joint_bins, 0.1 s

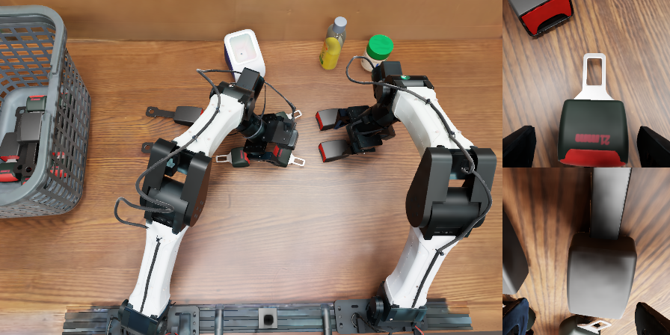R joints -3 122 94 -63 -21 74, 413 -210 59, 3 36 -93, -97 -20 -11, 68. L joints -24 139 111 -56 40 83, 397 -51 42, -19 -62 -76, -94 34 -5, 66. Camera 35 46 888, 35 -3 -94, -4 -100 1

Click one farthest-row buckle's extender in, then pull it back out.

129 124 128 129 129 125 177 129 124 127 129 128 122 175
